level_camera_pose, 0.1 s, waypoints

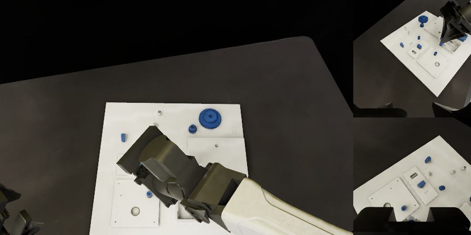R -18 649 165, -47 81 36, 60 0 80, 13. L -264 575 95, 51 69 52, 71 0 -70, 74. Camera 744, 2 89 46, 100 -3 0
R496662291453581536560500580013 L434644274551569552571500430074

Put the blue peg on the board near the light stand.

R487662283453584529551499586000 L434643274551569552572499431074
